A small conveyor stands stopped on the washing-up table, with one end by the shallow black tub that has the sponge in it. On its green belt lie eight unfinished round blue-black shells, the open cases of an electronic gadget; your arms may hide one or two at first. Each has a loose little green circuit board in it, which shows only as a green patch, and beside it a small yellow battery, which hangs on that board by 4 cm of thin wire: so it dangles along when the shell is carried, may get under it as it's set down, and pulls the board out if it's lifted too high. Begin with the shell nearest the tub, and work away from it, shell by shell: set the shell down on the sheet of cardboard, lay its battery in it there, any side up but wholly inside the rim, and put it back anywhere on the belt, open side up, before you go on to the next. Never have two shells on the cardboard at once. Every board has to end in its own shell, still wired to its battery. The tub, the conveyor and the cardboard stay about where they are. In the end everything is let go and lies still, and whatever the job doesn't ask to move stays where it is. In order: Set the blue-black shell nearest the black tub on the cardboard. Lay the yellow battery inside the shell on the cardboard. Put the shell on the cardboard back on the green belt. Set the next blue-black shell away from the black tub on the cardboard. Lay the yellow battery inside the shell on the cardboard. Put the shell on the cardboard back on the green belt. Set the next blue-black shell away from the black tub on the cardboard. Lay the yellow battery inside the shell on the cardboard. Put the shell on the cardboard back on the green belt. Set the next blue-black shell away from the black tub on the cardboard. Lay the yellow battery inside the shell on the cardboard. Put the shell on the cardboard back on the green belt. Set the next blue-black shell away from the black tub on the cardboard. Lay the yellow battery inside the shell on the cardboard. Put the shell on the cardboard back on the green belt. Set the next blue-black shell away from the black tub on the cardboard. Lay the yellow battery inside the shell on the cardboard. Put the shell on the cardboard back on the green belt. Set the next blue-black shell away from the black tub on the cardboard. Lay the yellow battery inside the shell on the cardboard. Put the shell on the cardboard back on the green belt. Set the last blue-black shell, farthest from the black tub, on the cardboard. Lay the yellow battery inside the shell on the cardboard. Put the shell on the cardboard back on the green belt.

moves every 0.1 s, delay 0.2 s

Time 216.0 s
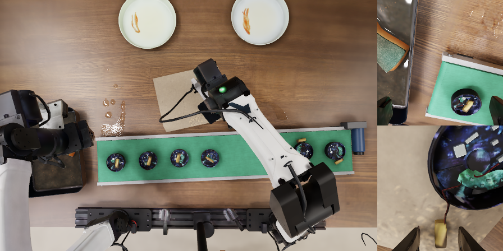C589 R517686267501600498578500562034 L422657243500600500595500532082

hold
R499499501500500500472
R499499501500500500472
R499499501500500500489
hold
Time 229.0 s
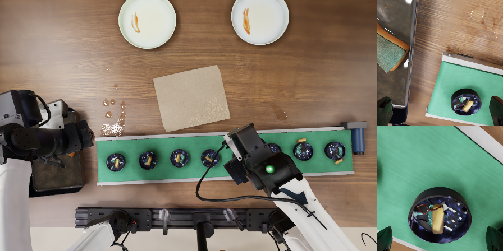C589 R540674229502600497580500560082 L422657243500600500595500532082

R556489511502535501500
R552494511502534501500
R532505506501523500500
R515513502500512500500
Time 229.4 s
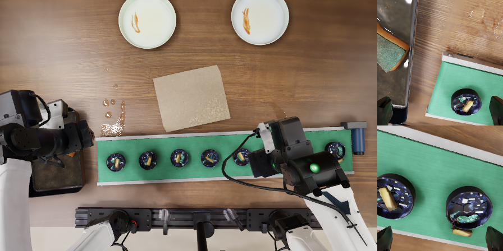C589 R557667233500600499597500525082 L422657243500600500595500532082

R505511500499505500500
R504506499499504500500
R504501499500504500500
R504500500500504500500
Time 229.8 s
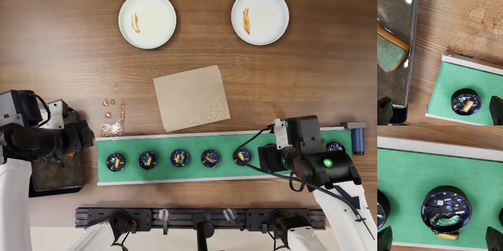C589 R560670233500600498598500518082 L422657243500600500595500532082

R503499500500504500500
R503499500500504500500
R503499500500503500500
R502499500
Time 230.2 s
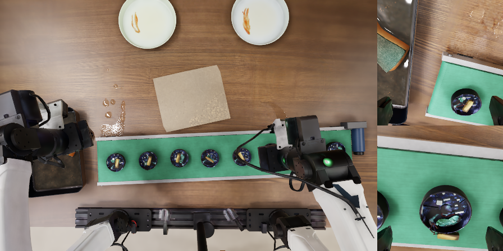C589 R560671233501600498599500517082 L422657243500600500595500532082

hold
hold
hold
R502505500500501500500
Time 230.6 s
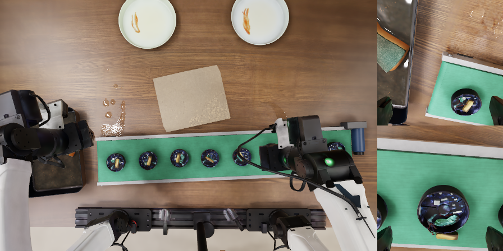C589 R561671233501600498599500515082 L422657243500600500595500532082

R504510501
R505519500500502500500
R506526499
R502523496
